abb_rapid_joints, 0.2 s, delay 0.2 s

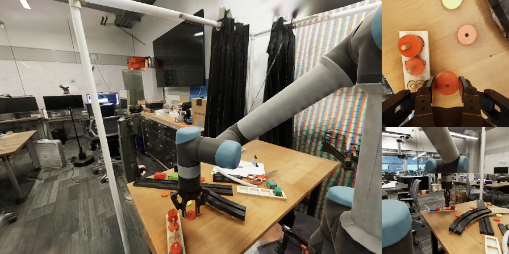R joints -164 -85 126 -131 -90 47, 376 251 84, 0 0 -100, -51 -86 0, 34. Camera 29 543 512, 73 -64 -25, -67 -75 -3
MoveAbsJ [-163.6,-85.5,126.1,-130.7,-89.8,46.9], vmax, fine, tool0;
g_MoveTo 33.6;

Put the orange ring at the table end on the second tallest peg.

MoveAbsJ [-159.8,-77.9,117.6,-129.8,-89.8,50.7], vmax, fine, tool0;
g_MoveTo 20.3;
